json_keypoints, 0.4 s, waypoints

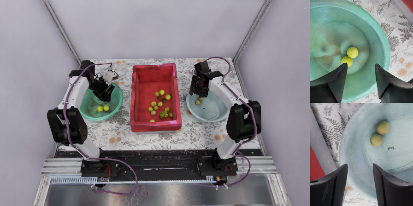R 371 -220 134, 44 -3 -90, -23 -97 -8, 46. L 347 288 158, 29 -36 -88, -74 -67 3, 49. Camera -167 17 956, 50 0 -86, -1 -100 -1
{"right": {"points": [318.5, -216.2, 242.0, 378.5, -187.8, 136.7, 363.5, -252.2, 131.7]}, "left": {"points": [312.1, 331.7, 263.9, 322.0, 265.0, 158.9, 372.7, 311.2, 156.7]}}

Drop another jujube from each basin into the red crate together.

{"right": {"points": [322.1, -235.5, 181.6, 394.4, -222.6, 81.0, 374.9, -286.3, 80.9]}, "left": {"points": [328.7, 365.5, 191.9, 316.7, 303.8, 84.1, 379.0, 333.5, 82.2]}}
